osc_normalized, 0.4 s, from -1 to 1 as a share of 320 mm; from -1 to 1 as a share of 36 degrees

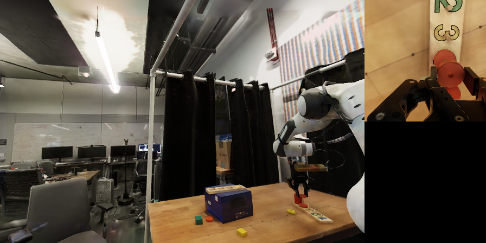R 483 -446 74, 0 0 -100, 51 86 0, 36. Camera -63 498 392, 91 -40 14, -39 -92 -4

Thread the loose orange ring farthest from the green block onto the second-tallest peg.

[-0.001, 0.001, -0.008, 0.000, 0.000, 0.000, 1.00]
